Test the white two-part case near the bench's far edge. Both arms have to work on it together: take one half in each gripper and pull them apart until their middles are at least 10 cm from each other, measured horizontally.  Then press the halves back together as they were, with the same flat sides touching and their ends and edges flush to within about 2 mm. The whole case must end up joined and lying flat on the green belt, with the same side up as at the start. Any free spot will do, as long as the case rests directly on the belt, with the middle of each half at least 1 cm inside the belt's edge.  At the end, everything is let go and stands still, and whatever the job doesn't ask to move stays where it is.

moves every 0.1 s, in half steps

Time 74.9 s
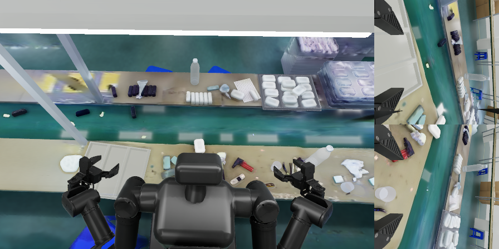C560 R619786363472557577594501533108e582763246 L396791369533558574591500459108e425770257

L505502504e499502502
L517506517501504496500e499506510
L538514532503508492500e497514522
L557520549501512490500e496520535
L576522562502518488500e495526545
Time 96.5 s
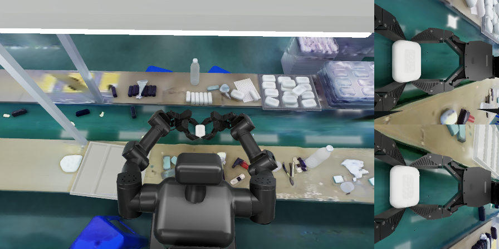C560 R517828429429571500500500600089e584761345 L517829429571571500500500400089e437760356

R498502499500500500520 L500500500500500500520
R499500497500500500517 L500500500500500500517
R504500499500500500509 L497500501500500500508
R506500502
R506500502
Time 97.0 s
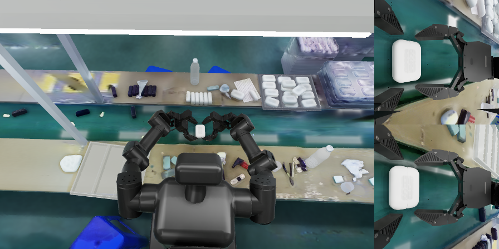C560 R516829429429571500500500600108e584761345 L517829429571571501500500400108e438760356

R501498503
hold
R506488500 L494488500
R513478500 L487478500
R516476501 L485474501
R515478499 L487476500
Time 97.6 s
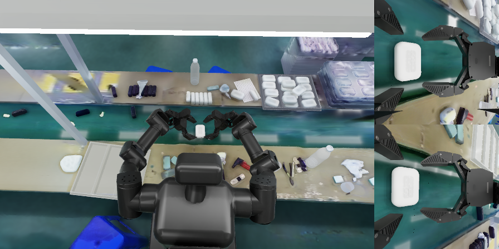C560 R519824429429571500500500600108e586760345 L514825429571571500500501400108e434760355

R515476499 L487476500
R515476501 L485474499
R515476501 L485474499
R515476499 L485474499
R515476499 L485476499
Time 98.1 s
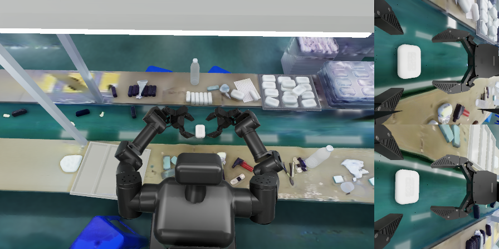C560 R522818429429571500500500600108e590760344 L511819429571571500500501400108e429759355

R515478499 L487476500
R508488501 L494486500
R502498501 L498494499
hold
hold
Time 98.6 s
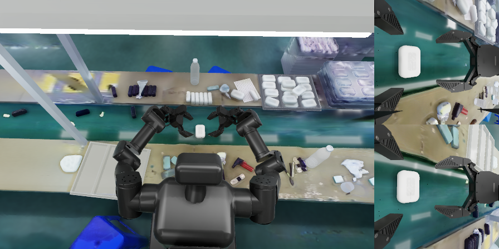C560 R524816429429571500500500600108e592759343 L509816429571571501500501400108e427759355

hold
hold
hold
hold
hold
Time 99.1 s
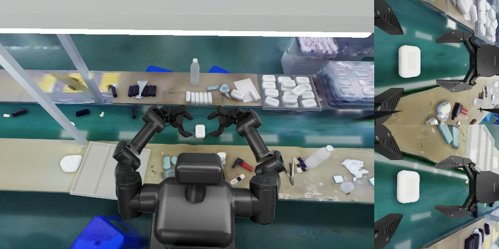C560 R524816429429571500500500600108e592759343 L509816429571571500500501400108e427759354

hold
hold
hold
hold
hold
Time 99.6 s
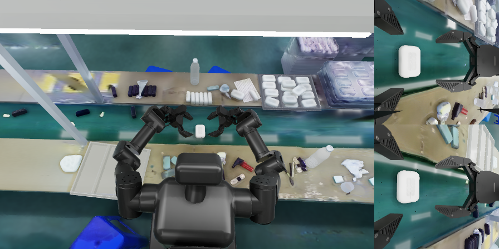C560 R524816429429571500500500600108e592759343 L509816429571571500500500400108e427759354

done
